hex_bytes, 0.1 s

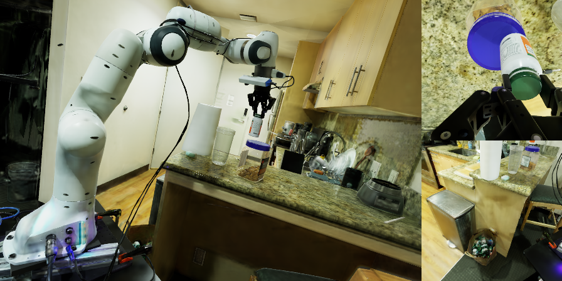R 237 41 1049, 17 97 19, -70 -2 71, 38. Camera 341, 4 19 98, 98 -22 0

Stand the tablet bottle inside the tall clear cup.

8199538087F07FA7BFFEE
